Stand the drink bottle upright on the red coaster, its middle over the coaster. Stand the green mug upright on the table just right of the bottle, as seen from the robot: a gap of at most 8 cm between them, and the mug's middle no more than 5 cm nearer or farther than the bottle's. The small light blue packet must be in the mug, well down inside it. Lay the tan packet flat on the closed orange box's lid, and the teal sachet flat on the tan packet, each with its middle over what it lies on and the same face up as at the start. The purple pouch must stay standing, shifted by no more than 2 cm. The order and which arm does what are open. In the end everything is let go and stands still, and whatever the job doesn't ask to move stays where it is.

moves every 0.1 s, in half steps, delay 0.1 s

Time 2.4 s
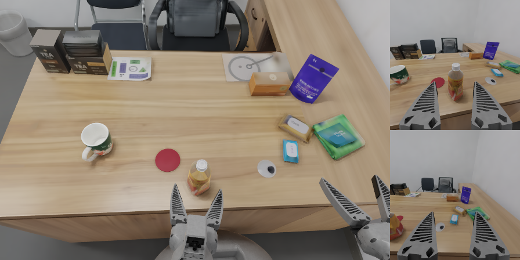C559 R601634299496536593600496506119e588585137 L511657298509546588600500491110e474605144

hold
hold
hold
L504502506
L503504514
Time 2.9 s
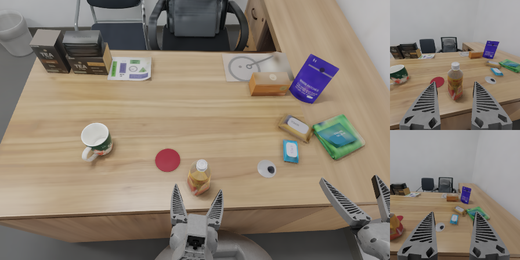C559 R601634299496536593600496506119e588585137 L512658298509547588600500490110e475607145

L504514528
L506520540
L505522546
L506518542
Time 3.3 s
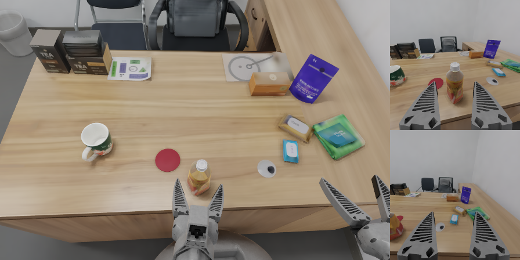C559 R601634299496536593600496506119e588585137 L513661304509547588599500490110e476611149

L504514534
L501508520
L501508516502500500500
L501510516
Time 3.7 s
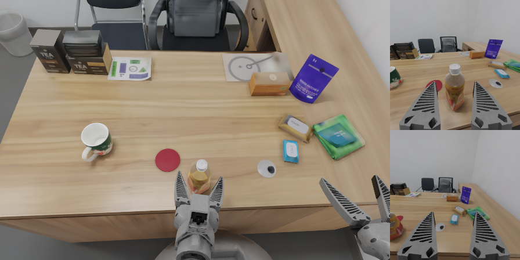C559 R601634299496536593600496506119e588585137 L513663309509546588599500490110e477616155

L501508518
L501506516
L501506512
L499506510
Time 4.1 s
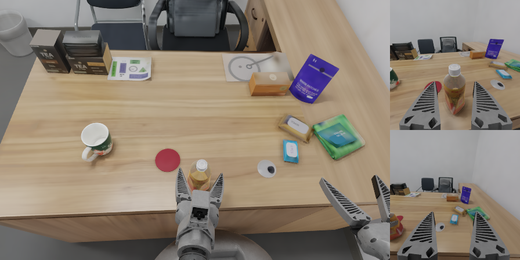C559 R601634299496536593600496506119e588585137 L514664312509546588599501490110e478618157

L499506510
L501508510
L502506508
L500504504
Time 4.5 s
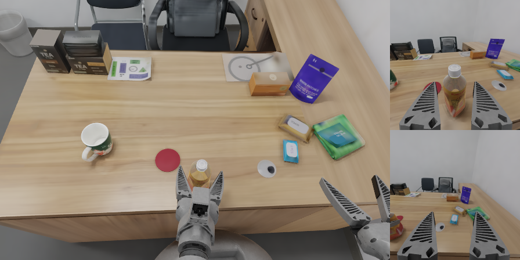C559 R601634299496536593600496506119e588585137 L514665314509546588599501490110e478620159

hold
hold
hold
L500502500498500500460
L500502500500500500460
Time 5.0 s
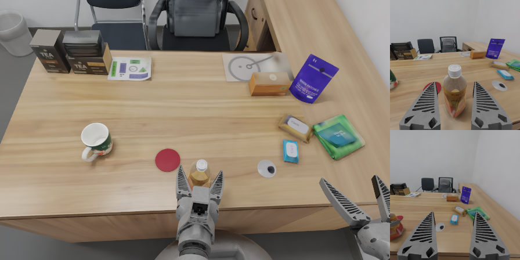C559 R601634299496536593600496506119e588585137 L514666315509546588599500490100e478620160

L500498502500500500460
L500500500500500500460
L500500500500500500460
L500500500500500500460
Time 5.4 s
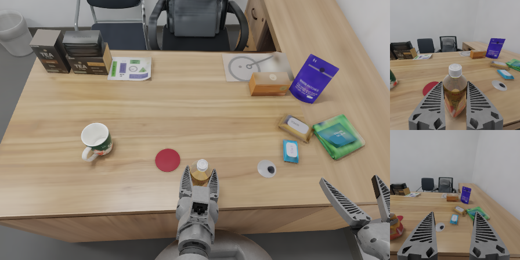C559 R601634299496536593600496506119e588585137 L514666315509546588599500490069e478620160

L500490500
L500480500
L502458500
L502442500
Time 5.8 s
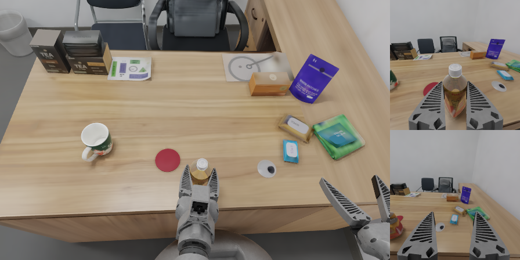C559 R601634299496536593600496506119e588585137 L514663315509546588599500490069e479620160

L500460502
L498486502
L500498502
hold
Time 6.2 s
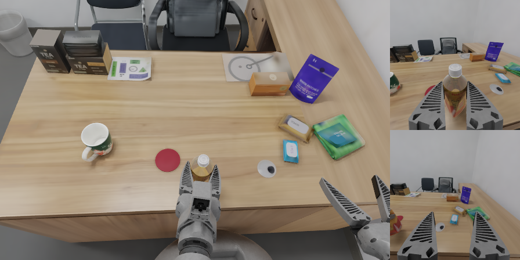C559 R601634299496536593600496506119e588585137 L514657315509546588599500490069e479621161

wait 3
L490498507
L479498515500496500490
L460498530500492500490
L448500541500490500490
L458500536500492500490
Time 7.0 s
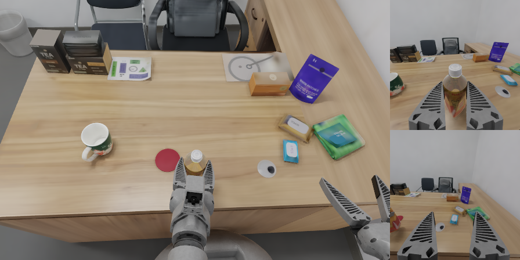C559 R601634299496536593600496506119e588585137 L508657319506547588600501493069e480622163

L460498536500492498490
L452500541500490498490
L454498540502490500490
L458502538502492498490
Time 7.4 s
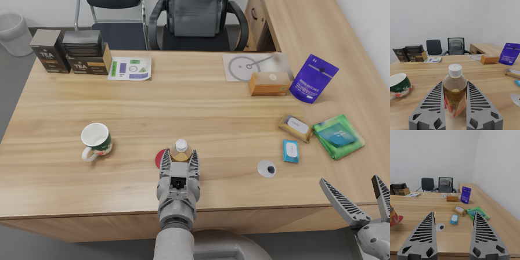C559 R601634299496536593600496506119e588585137 L498657326500546589600501500069e482626170

L458506534500492498490
L466504530500492500490
L475504527
L483502515e487506517
